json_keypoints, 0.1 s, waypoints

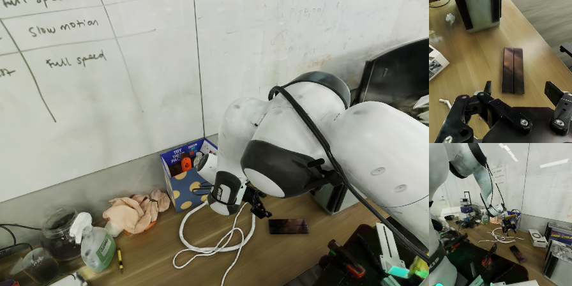R 485 -124 134, -40 -57 -72, -81 59 -1, 88. Camera 117 398 902, 64 -48 -59, -62 -78 -4
{"arm": {"points": [533.8, -55.8, 220.0, 529.1, -155.6, 134.3, 441.5, -92.4, 133.7]}}

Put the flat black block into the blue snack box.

{"arm": {"points": [535.0, -55.8, 212.0, 523.4, -155.4, 126.7, 439.8, -87.0, 126.6]}}
